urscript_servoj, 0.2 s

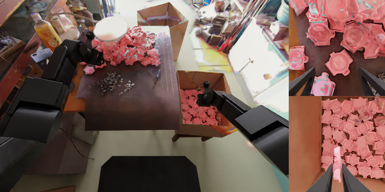R joints -27 24 37 -39 -49 2 39, 582 -309 218, 31 13 -94, 0 -99 -13, 16. L joints 38 -19 -14 56 24 -14 -61, 720 281 434, 48 -13 -87, -25 -97 0, 79. Torso joints 119. Base. Camera 218 25 921, 50 0 -86, 0 -100 0
servoj([-0.4697, 0.4115, 0.6482, -0.6835, -0.8595, 0.0346, 0.6845]) # right
rq_move(214) # right
servoj([0.6614, -0.3322, -0.2472, 0.9698, 0.4202, -0.2456, -1.0710]) # left
rq_move(54) # left
set_torso([0.119])
set_base([0.000, 0.000, 0.0000])

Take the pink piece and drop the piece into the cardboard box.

servoj([-0.4692, 0.4117, 0.6482, -0.7044, -0.8602, 0.0184, 0.7051]) # right
rq_move(140) # right
servoj([0.6879, -0.3125, -0.2635, 0.8949, 0.4005, -0.2544, -1.0128]) # left
rq_move(40) # left
set_base([0.000, 0.000, 0.0001])
